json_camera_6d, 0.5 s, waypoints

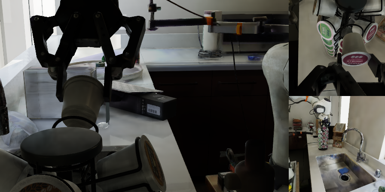R -69 -5 447, -1 94 -33, -100 -1 1, 49. Camera 463, 0 -96 -27
{"arm": {"position": [-0.069, -0.005, 0.447], "rotation": [-0.010, -0.330, -0.944, -1.000, -0.005, 0.012], "gripper": 0.049}}

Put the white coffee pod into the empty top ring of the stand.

{"arm": {"position": [-0.066, 0.003, 0.443], "rotation": [-0.026, -0.314, -0.949, -0.999, -0.016, 0.033], "gripper": 0.009}}
